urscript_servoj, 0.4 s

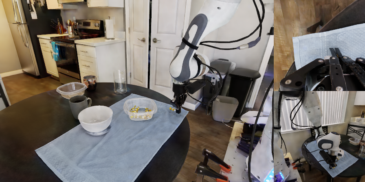R joints -19 17 -5 -146 1 161 -15, 400 -187 30, -3 0 -100, 15 99 0, 2. Camera 130 571 502, 53 -74 -41, -82 -58 -1
servoj([-0.3380, 0.2927, -0.0882, -2.5538, 0.0109, 2.8146, -0.2663])
rq_move(248)

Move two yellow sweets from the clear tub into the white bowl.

servoj([-0.3592, 0.3291, -0.0686, -2.5370, 0.0437, 2.8521, -0.2918])
rq_move(159)
